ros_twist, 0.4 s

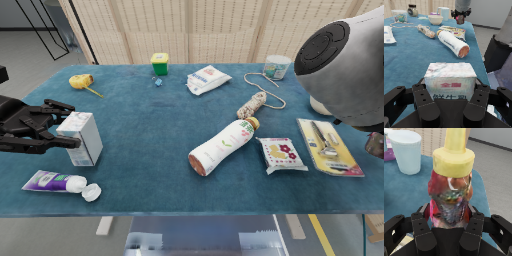R 320 -420 81, 3 -83 -55, -97 -16 19, 56. L 304 263 104, 8 -91 -41, -98 -14 11, 60. Camera 87 19 339, 70 2 -72, 2 -100 -1

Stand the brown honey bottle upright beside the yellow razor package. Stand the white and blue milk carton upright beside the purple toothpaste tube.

right_twist: {linear: {x: -0.008, y: -0.009, z: -0.025}, angular: {x: -0.35, y: -0.20, z: -0.17}}
right_gripper: {position: 0.017}
left_twist: {linear: {x: -0.004, y: 0.012, z: -0.012}, angular: {x: -0.32, y: -0.25, z: -0.23}}
left_gripper: {position: 0.021}
